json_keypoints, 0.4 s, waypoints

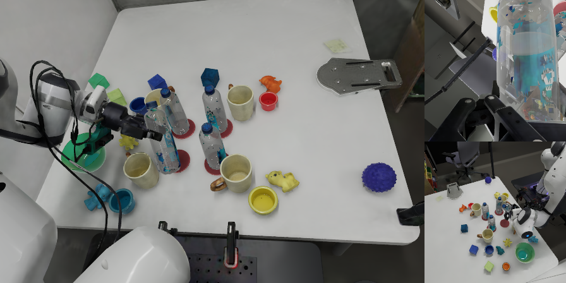R 455 96 214, -17 -90 -40, 77 13 -63, 63. Camera 16 -196 856, 53 18 -83, 8 -98 -17
{"arm": {"points": [475.4, 203.8, 261.9, 423.0, 90.2, 240.4, 486.6, 101.1, 188.1]}}

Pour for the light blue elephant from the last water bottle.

{"arm": {"points": [485.3, 203.3, 248.6, 451.8, 97.7, 197.6, 493.4, 99.6, 184.9]}}
